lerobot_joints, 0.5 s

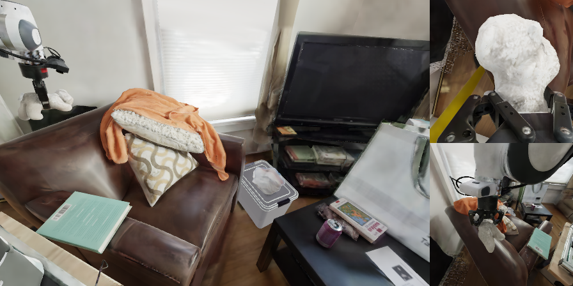R joints 24 26 27 -104 -4 132 -105, 431 510 470, -3 14 -99, -43 -90 -11, 64. Camera 36 -416 752, 80 30 -52, 38 -92 5
{"j1.pos": 24.0, "j2.pos": 25.8, "j3.pos": 26.5, "j4.pos": -103.7, "j5.pos": -4.2, "j6.pos": 132.1, "j7.pos": -105.2, "grip.pos": 72}

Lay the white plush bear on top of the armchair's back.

{"j1.pos": 27.8, "j2.pos": 28.2, "j3.pos": 26.7, "j4.pos": -107.7, "j5.pos": -8.5, "j6.pos": 137.5, "j7.pos": -106.4, "grip.pos": 27}
